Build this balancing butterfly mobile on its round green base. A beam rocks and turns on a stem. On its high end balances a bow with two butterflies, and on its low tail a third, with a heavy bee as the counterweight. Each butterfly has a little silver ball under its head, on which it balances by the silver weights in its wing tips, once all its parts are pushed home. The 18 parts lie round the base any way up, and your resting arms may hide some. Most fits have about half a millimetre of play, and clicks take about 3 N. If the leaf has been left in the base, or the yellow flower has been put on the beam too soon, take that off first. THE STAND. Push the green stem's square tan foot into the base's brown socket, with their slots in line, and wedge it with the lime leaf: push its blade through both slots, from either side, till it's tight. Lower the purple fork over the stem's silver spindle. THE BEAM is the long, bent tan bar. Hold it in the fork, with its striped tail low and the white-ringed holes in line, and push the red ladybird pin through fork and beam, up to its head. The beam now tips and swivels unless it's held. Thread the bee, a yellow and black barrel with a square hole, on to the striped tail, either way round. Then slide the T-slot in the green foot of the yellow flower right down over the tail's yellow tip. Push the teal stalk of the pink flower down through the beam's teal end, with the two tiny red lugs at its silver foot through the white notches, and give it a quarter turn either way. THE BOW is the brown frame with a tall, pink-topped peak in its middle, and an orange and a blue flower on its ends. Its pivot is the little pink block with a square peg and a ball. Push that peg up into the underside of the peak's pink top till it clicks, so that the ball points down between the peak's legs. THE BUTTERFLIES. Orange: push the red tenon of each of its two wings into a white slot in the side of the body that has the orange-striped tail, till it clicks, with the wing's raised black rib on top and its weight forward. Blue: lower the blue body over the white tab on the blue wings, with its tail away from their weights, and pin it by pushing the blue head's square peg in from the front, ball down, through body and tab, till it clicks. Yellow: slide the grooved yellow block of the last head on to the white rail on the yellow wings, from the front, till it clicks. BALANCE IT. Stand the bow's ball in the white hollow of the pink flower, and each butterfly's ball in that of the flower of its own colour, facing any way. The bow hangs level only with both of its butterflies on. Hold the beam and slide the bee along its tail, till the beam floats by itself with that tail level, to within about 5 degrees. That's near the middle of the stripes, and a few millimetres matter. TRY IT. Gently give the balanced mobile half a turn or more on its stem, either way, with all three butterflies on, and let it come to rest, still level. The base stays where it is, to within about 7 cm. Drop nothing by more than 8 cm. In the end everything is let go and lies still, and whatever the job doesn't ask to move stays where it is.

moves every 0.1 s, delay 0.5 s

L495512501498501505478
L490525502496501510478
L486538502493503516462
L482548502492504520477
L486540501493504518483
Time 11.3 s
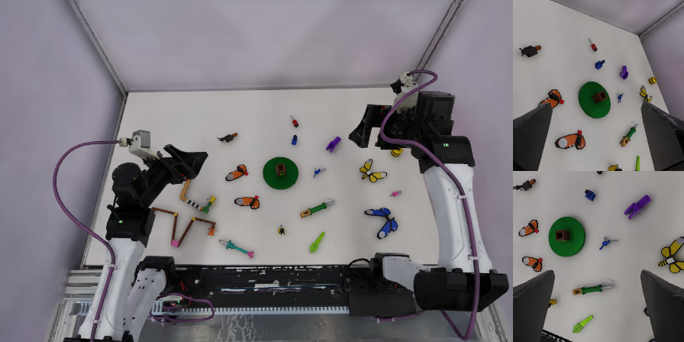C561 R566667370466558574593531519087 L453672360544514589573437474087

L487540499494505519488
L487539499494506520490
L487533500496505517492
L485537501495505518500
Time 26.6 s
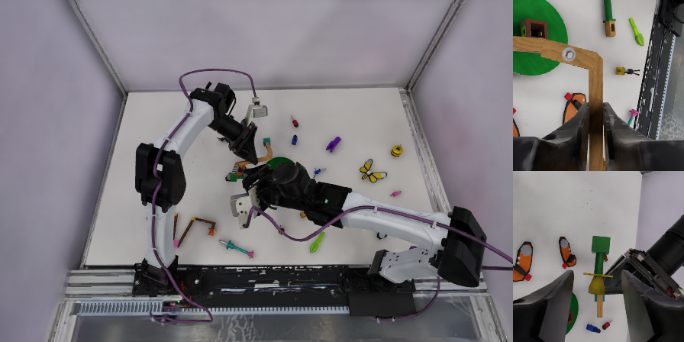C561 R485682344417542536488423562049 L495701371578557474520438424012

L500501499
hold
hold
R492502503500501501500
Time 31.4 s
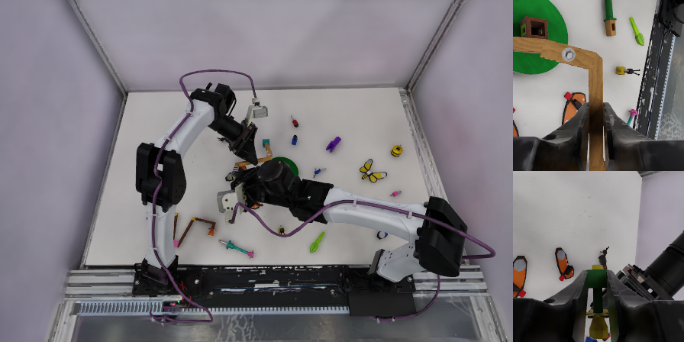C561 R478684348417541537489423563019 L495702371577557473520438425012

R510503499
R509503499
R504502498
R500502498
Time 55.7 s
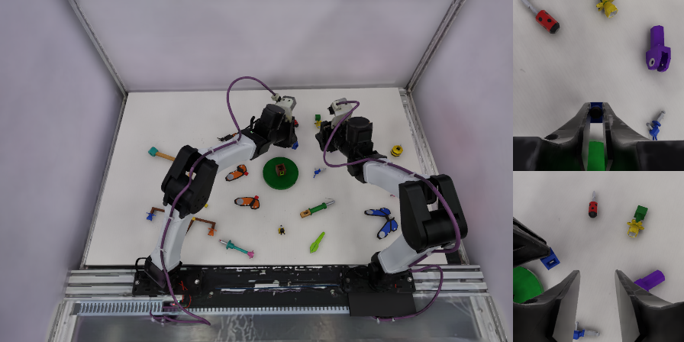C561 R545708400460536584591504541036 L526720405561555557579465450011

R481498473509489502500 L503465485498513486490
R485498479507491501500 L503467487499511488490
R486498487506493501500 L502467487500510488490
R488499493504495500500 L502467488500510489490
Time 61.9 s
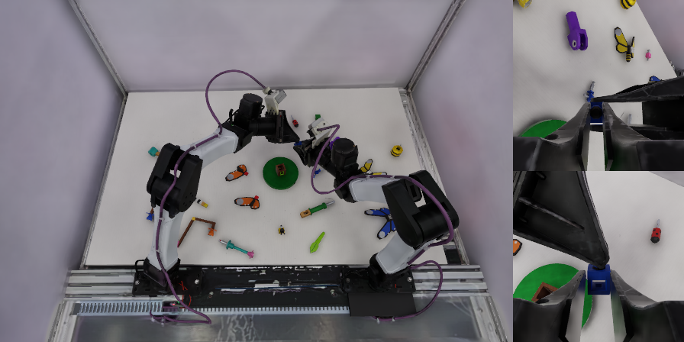C561 R527710392440520578579499561020 L527706396589537527546434441011

hold
hold
hold
L500499500501500500514
L500499500501500500511
L500499500501500500510
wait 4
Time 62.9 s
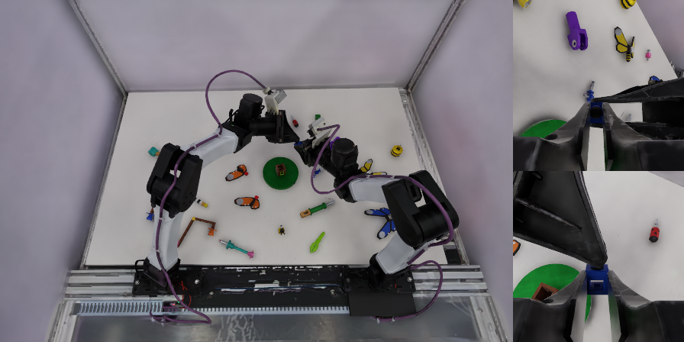C561 R526710392439520577578499562020 L527706396589537528546434440022

hold
hold
hold
R500500500 L487495496
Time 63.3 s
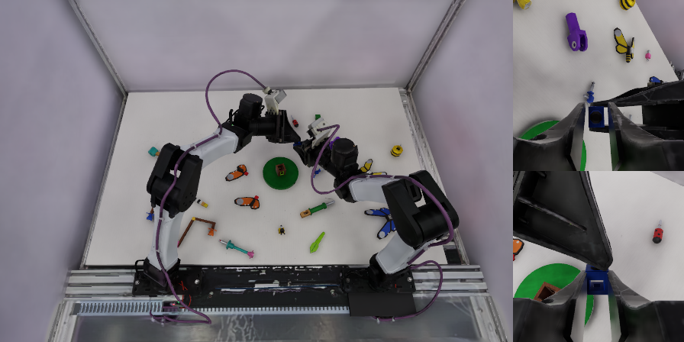C561 R526710392439520576578499563020 L527706396589537528546434440022

L475490492
R501499500 L476485477506504500500
R503496500500501501490 L480475469513508499500
R504495501 L489475469515509499500
R511490495497507502490 L502475464518513497500
R518486489493512503490 L510475462521514496500
R520484487492513503490 L514479462519514497500
R523483483491515504490 L518478459520515496500
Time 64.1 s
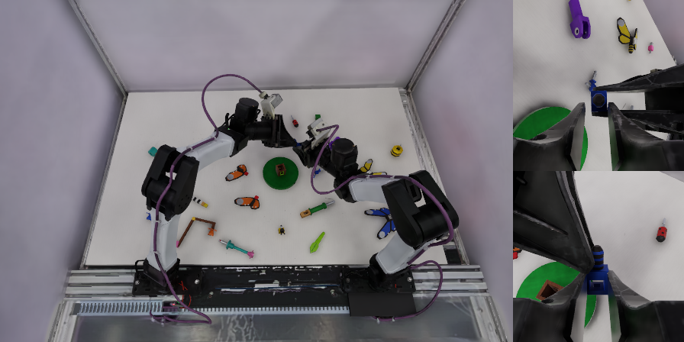C561 R525710391438521575577500564020 L521708390588539528548436440022

R526490482488517505490 L520476461521514495500
R525501481486516504490 L516479464520512495500
R527503480485517504490 L520479463520512494500
R528503480485518504490 L522479464521511494500
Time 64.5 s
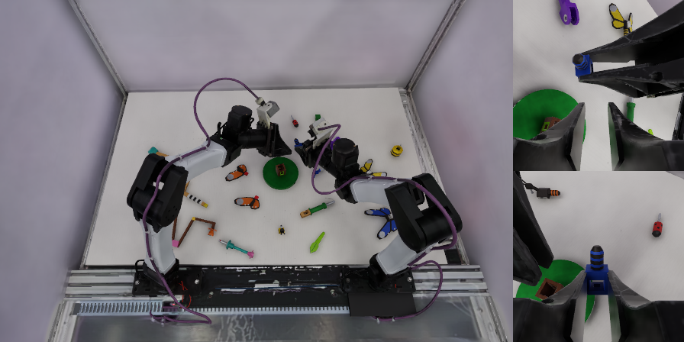C561 R529707390443522579581503558020 L521705380590537525542445428022

R528504480485517503490 L522480468520510494500
R529504479485518503490 L524482466520510494500
R529505479485518503490 L526482468520509493500
R528505480485518504490 L526483468520508493500
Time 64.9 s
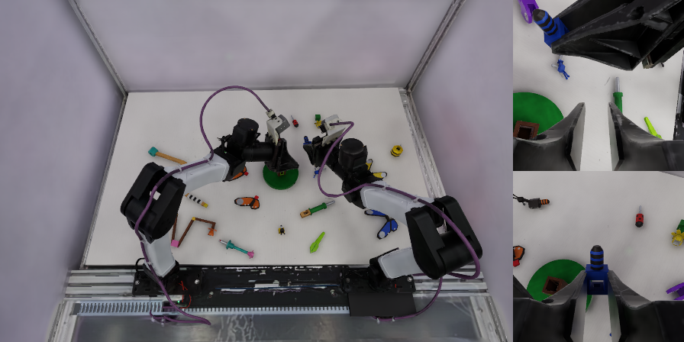C561 R535701386453525585588510546020 L526703368593532518531456416022

R528503481486518504490 L529483467520508492500
R528500482487518504490 L531483468520508491500
R528497483488518504490 L531483470520507491500
R532493482487521505490 L532486472518506491500
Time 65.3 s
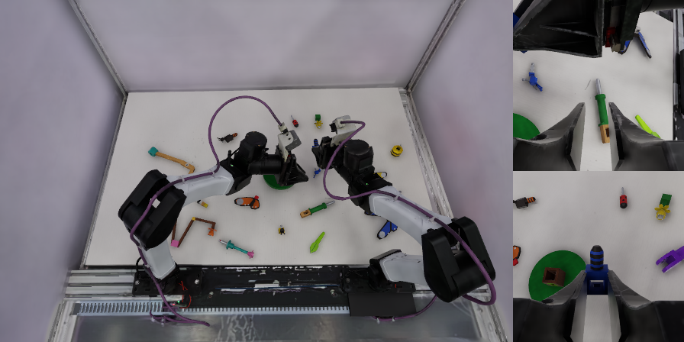C561 R542701381467535588594518529020 L534702355596526510518471406022

R535491479486523506490 L532492474517505492500
R538493476485525506490 L526498483512503494500
R540497474484526506490 L520503492509502497500
R540502472483526505490 L512501501505500498500
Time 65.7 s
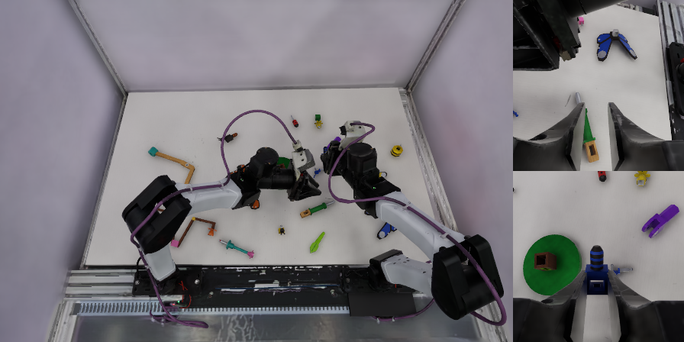C561 R548703376477544587596522514020 L542699345598520505508484402022

R540505470482527505490 L508497504504499498500
R540506470482527505490 L507494505503499497500
R539506469483527505490 L506494505502499498500
R539506468483526505490 L506495505
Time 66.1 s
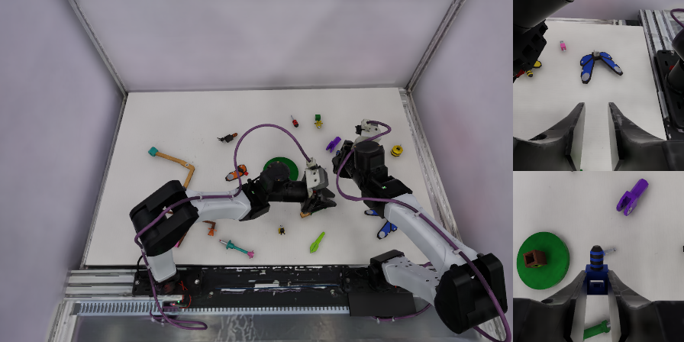C561 R559701370494555583595528489020 L550699335599514500500497400022

R538507467483526505490 L506496504
R538508467484526505490 L506496504
R537510467484526505490 L504496503
R537513467483525504490 L502496502
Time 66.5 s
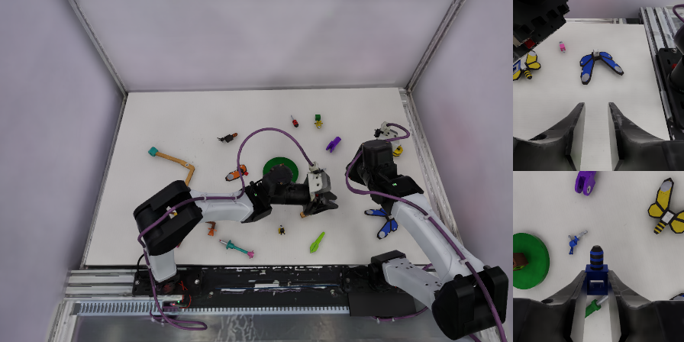C561 R568703364508567574589528465020 L550699336599514500501499400022

R536514467483525504490 L501497501
R534516468482524504490 L501498500
R533518468482523505490
R532519468482523505490
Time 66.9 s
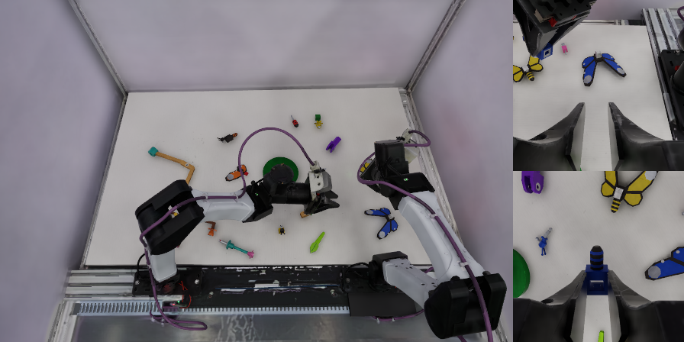C561 R581707356522579557574525438020 L552698337599513501501499400022

R530519468483523506490
R518513476487516505490
R514513479489513505490
R510514482490511504490
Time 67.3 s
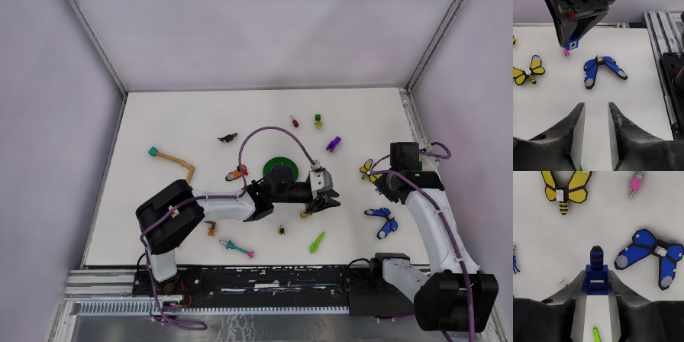C561 R592712348531587538555516418020 L552698337599512501501500400022

R511516482490511504490
R510516482490510504490
R504516485492506503490
R499516487494504502490
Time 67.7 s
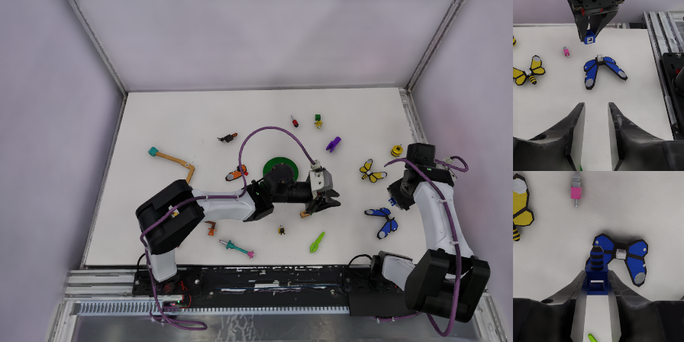C561 R599717343533591523541509409020 L552698337599512501501500400022

R496516489496502502490
R496516490496502502490
R496515492496501501490
R496514493497501501490
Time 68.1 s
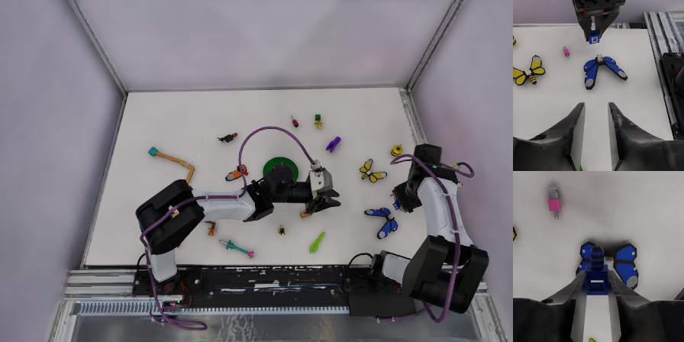C561 R603720341533593515532504405020 L552698337599512501501500400022

R496515493497501501490
R497512492496501501490
R497508493496501501490
R497506493496501501490
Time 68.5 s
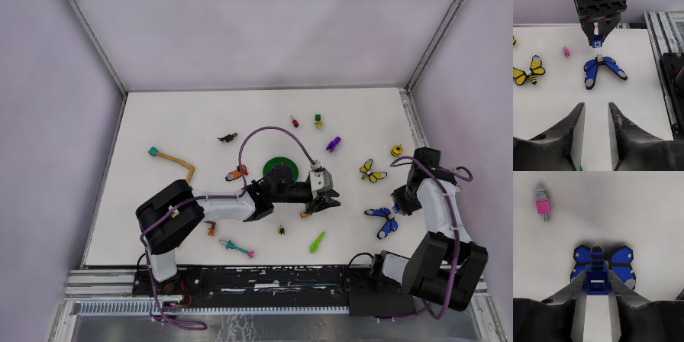C561 R603723340532594514531504405020 L552698337599512501501500400022

R497505492496501501490
R497505492496501501490
R497505492496501501490
R497505492496501501490
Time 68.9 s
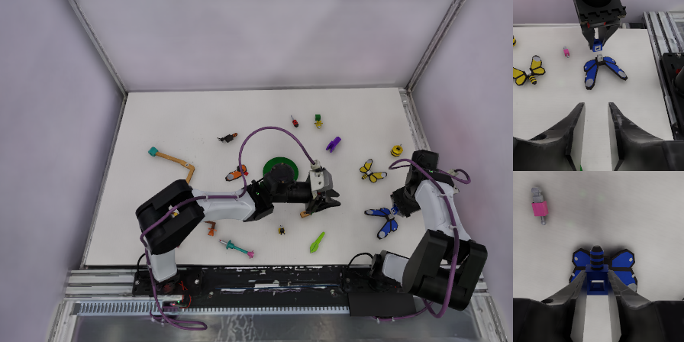C561 R603725340532594514531504405020 L552698337599512501501500400022

R497504492497500501490
R497503493497500501490
R498501495
R499500497
hold
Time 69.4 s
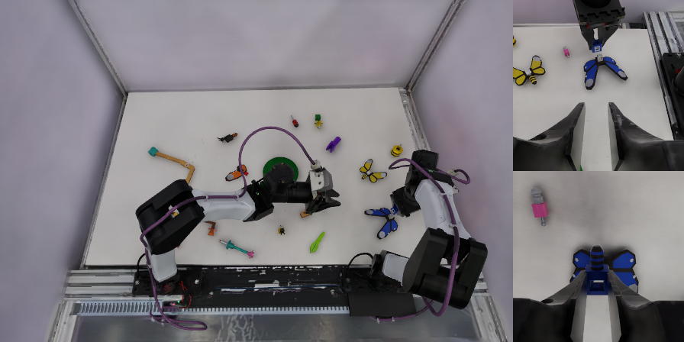C561 R603726339532594513530503405020 L552698337599512501501500400022

hold
hold
hold
hold
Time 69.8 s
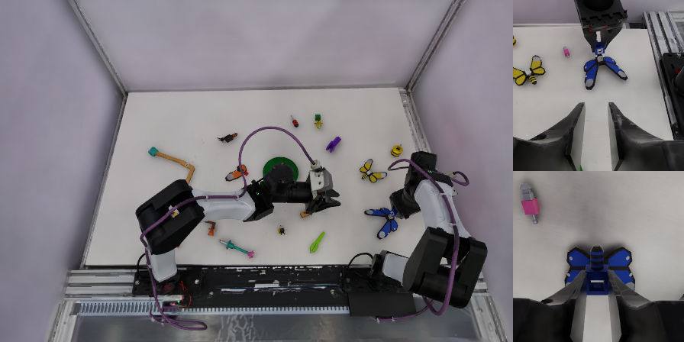C561 R602727338531594511530501405020 L552698337599512501501500400022

R499501500501499496490
R498504500501498493490
R498504500501499492490
R502501502503500493490
R505498504504502495490
R505498504504502497490
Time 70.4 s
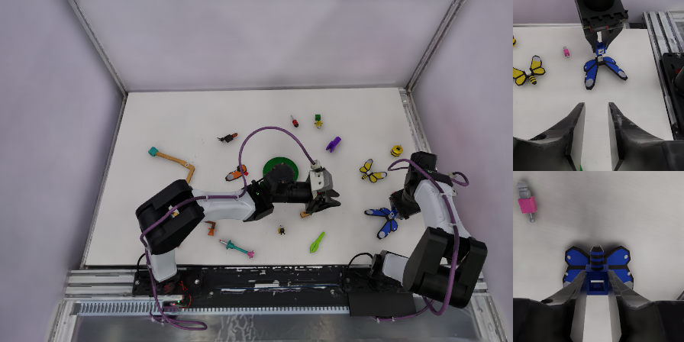C561 R602727338531594511530501405020 L552698337599512501501500400022

R505498504504502497490
R505498504503501497490
R504498503503501498490
R503498503
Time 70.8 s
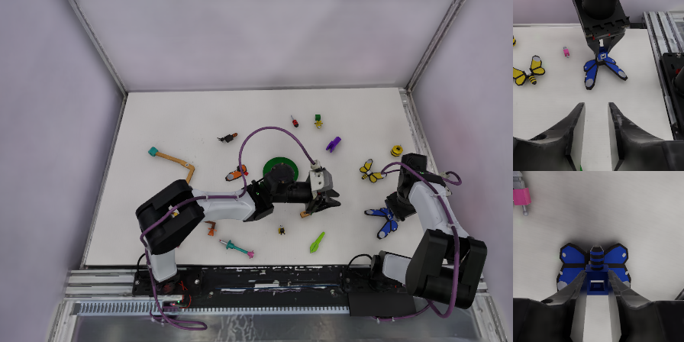C561 R600728337535593510533497406020 L552698337599512501501500400022

R502498502
hold
hold
hold
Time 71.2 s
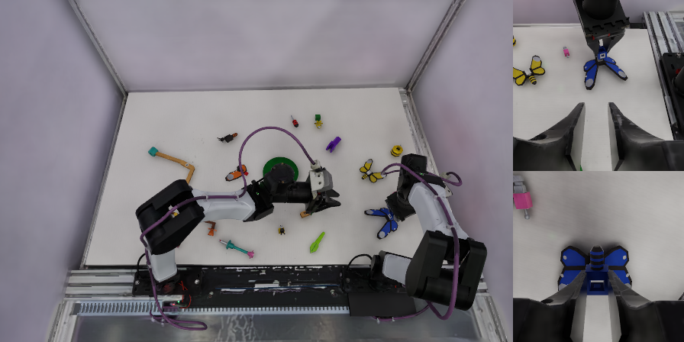C561 R601728337537592511532499405020 L552698337599512501501500400022

hold
R500501499
R501502499
R501503499
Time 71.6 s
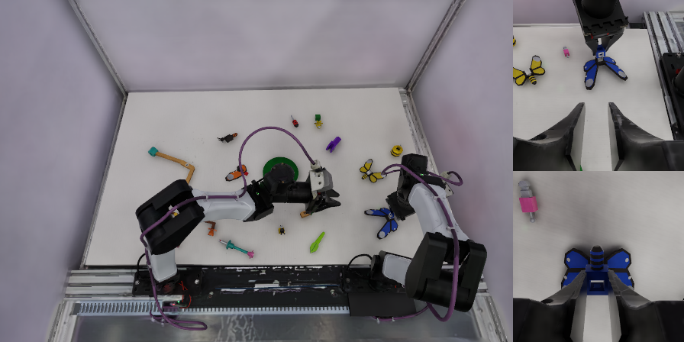C561 R601728338537592512532500405020 L552698337599512501501500400022

R500504499
R500505499
R499506500
R500505500
R500504501
R500503500
R499502500
R499503499
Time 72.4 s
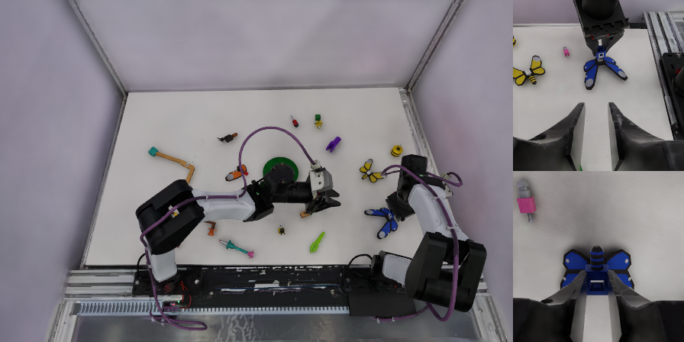C561 R601729337538592512532500405020 L552698337599512501501500400022

R499503499
R499502499
R499502500
hold
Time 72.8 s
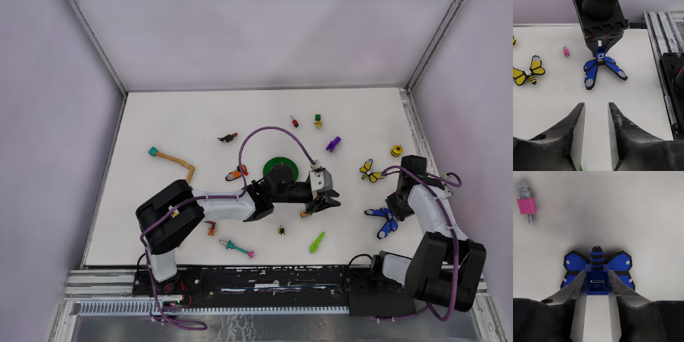C561 R601729338538592513532500405020 L552698337599512501501500400022

hold
R499504499
R499506499
R498508499
R498509499
R498507500
R499504500
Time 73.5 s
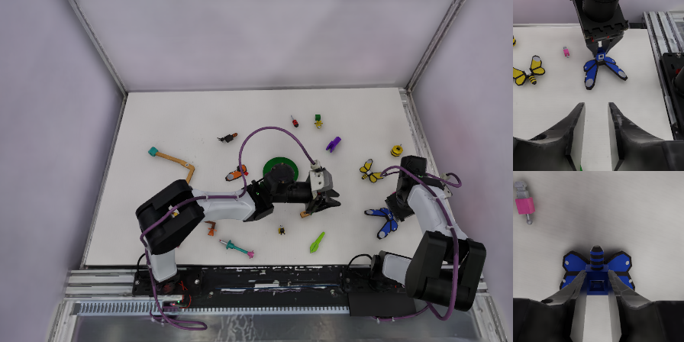C561 R601730338537592512532500405020 L552698337599512501501500400022

hold
hold
hold
hold
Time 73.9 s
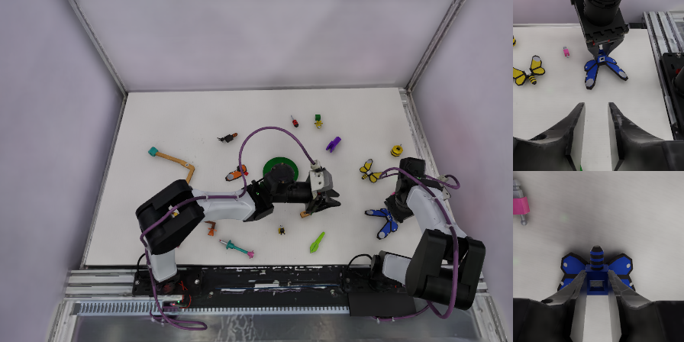C561 R601732337537592512532499405020 L552698337599512501501500400022

R499501501500500500514
R499501501500500500511
R499501500500500500511
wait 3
R494485499
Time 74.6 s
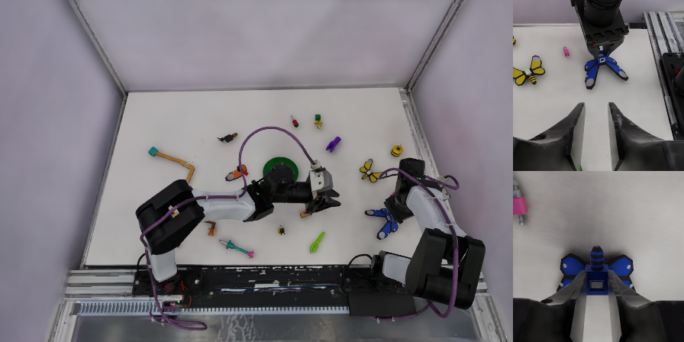C561 R601733337537592512532499405031 L552698337599512501501500400022

R489472497
R480472508498500503495
R475473522499502504495
R472482530497503506500
R469492530495504507500
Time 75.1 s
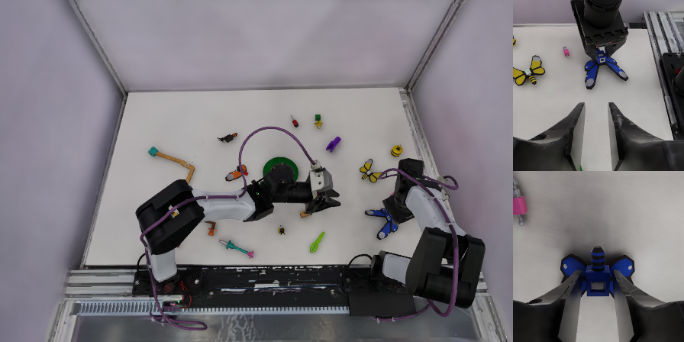C561 R600733337537592511532499405031 L552698337599512501501500400022

R468494530494505508500
R466494532495505509500
R474493524497505508500
R473494523497504509500
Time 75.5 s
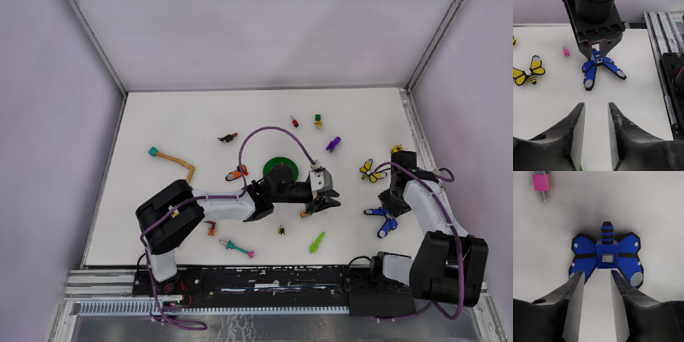C561 R594727343535593512534499406027 L552698337599512501501500400022

R472493523496504509500
R466493530495503510500
R472494524496503509500
R472494521495503509500
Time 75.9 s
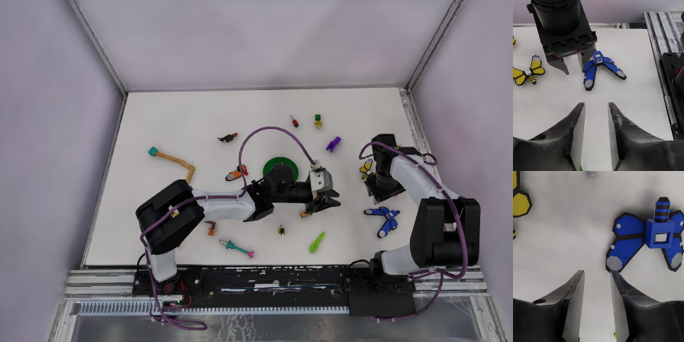C561 R585727353530595507533496406027 L552698337599512501501500400022

R472493520494503509500
R466492527494503510500
R472494521495502509500
R472494518494502509500
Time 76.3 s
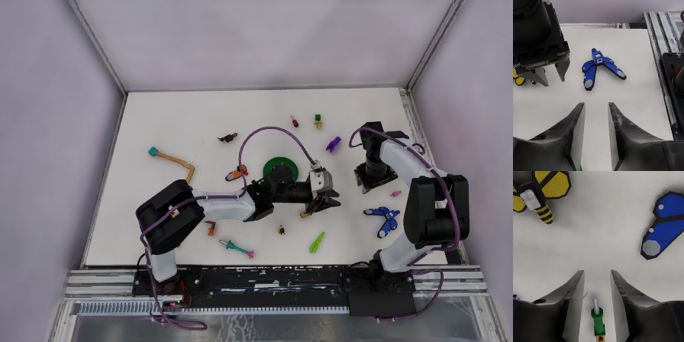C561 R576727363524597504531496405027 L552698337599512501501500400022

R472493517493502509500
R468492524493502510500
R472494518494502509500
R475494512493502508500
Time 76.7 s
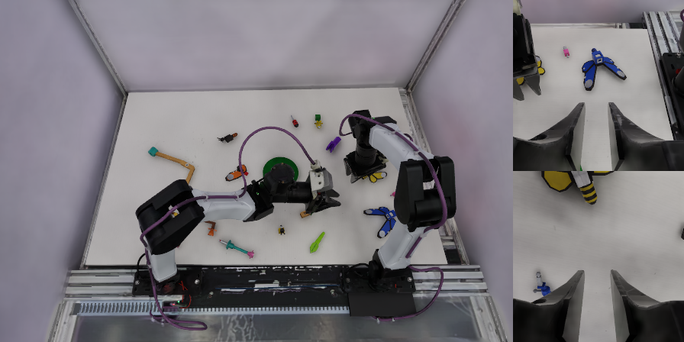C561 R568727372518598501530496405027 L552698337599512501501500400022

R479493507493502508500
R480492510494502507500
R481493509494501507500
R483494505494501506500
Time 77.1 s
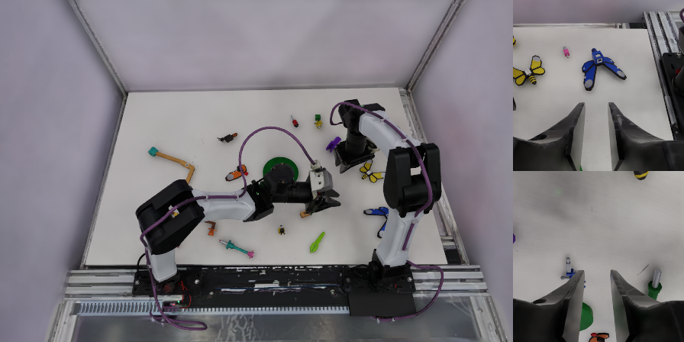C561 R561726380513599499529495405027 L552698337599512501501500400022

R488494500494501505500
R490497497495501504500
R492499496495501504500
R492501497496501504500
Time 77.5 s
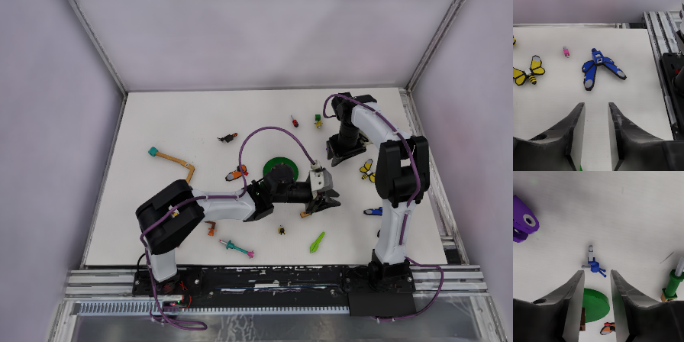C561 R556726385508600496528494404027 L552698337599512501501500400022

R492502499496501504500
R492502500497500504500
R492501501498500504500
R492498501498500504500
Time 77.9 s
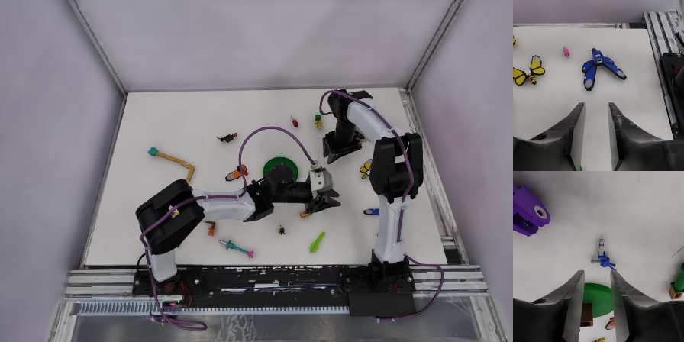C561 R554727386507600494528493404027 L552698337599512501501500400022

R493496501499500504500
R494495501499500503500
R494495501499500503500
R494495501499500503500
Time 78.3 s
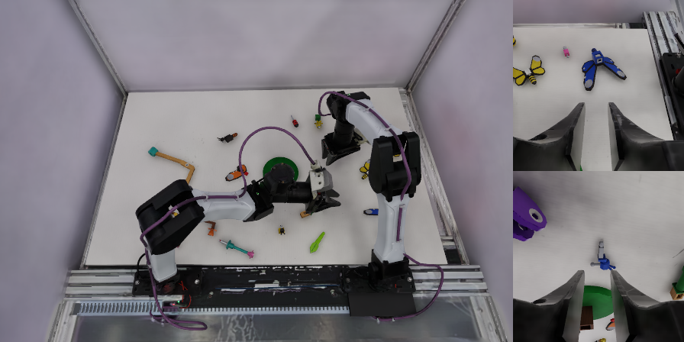C561 R554729386506599492528490404027 L552698337599512501501500400022

R495495500499500503500
R497497497
R499499495
R500499496
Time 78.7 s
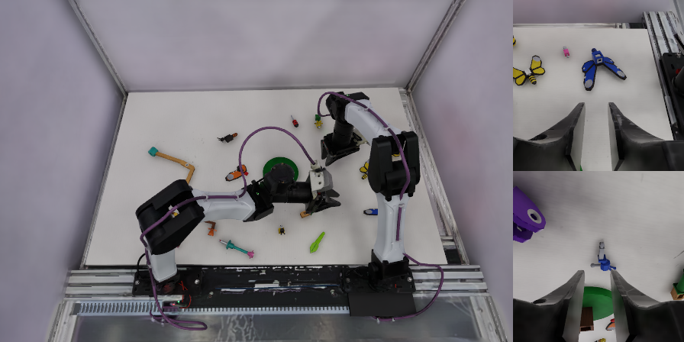C561 R553729386506600492528491404027 L552698337599512501501500400022

R501500498
hold
hold
hold
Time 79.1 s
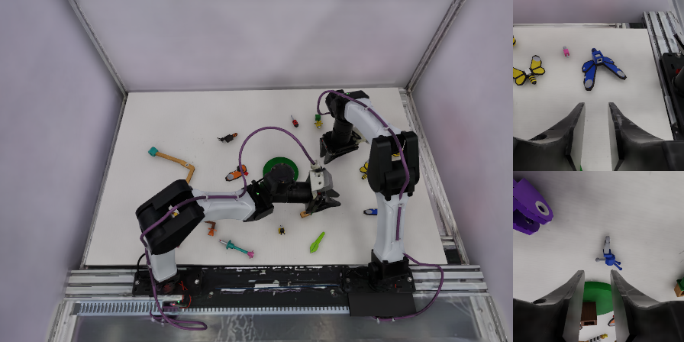C561 R552728387503600492528491404027 L552698337599512501501500400022

hold
R502509499503501503500
R503515496506501506500
R504520494508501508500
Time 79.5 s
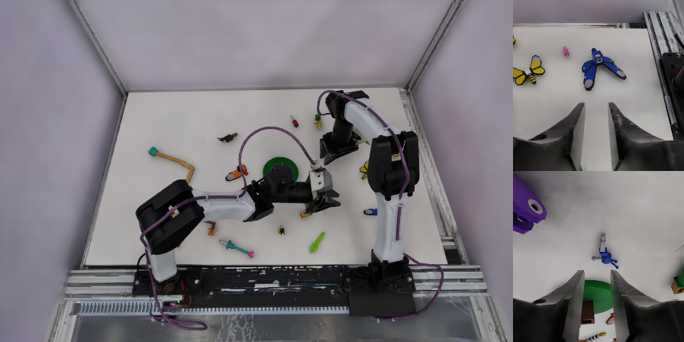C561 R552730386503600490528490404027 L552698337599512501501500400022

R503513497510501509500
R503497510514501507500
R502491516514501505500
R501493513511500504500
R502497508508499503500
R503499504506499502500
R503500503505500501500
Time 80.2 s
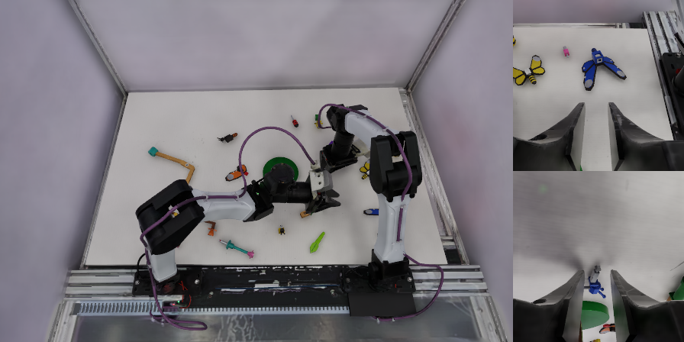C561 R553738381498599489527490404027 L552698337599512501501500400022

R504503501505500501500
R504502501504500501500
R504502501504500501500
R504502501503500500500
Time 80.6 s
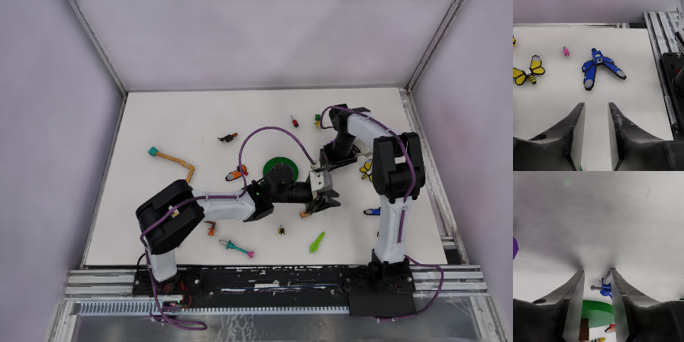C561 R552739383495600494527496404027 L552698337599512501501500400022

R504502501503500500500
R504502501503500500500
R504502501503500500500
R503502501503500500500
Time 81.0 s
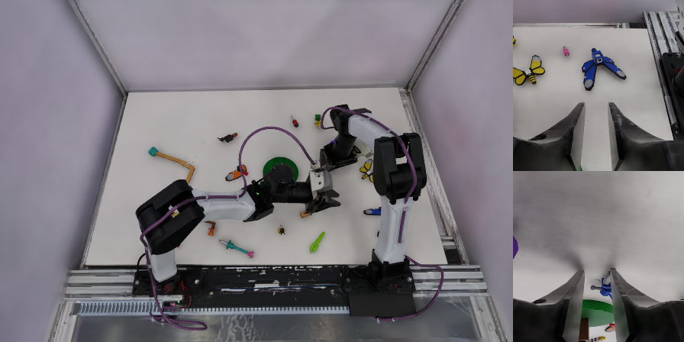C561 R552739383495600495527497404027 L552698337599512501501500400022

R503502501
R503502501503499500472
R503502501503499500472
R503502503503500499481
R503502505504501499500
